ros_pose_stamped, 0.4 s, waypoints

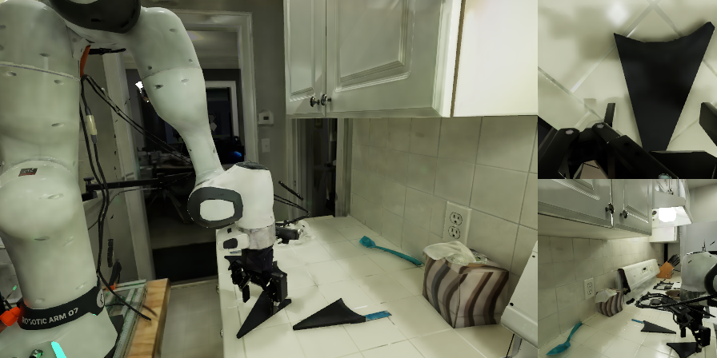R 376 22 23, 1 1 -100, 68 -73 0, 78. Camera 282 -526 462, 22 95 -23, 97 -24 -4
pose: {position: {x: 0.3757, y: 0.0221, z: 0.0230}, orientation: {x: -0.930, y: -0.367, z: -0.004, w: 0.004}}
gripper: {position: 0.0782}

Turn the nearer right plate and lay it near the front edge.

pose: {position: {x: 0.3779, y: 0.0211, z: 0.0126}, orientation: {x: -0.930, y: -0.367, z: -0.004, w: 0.001}}
gripper: {position: 0.0774}
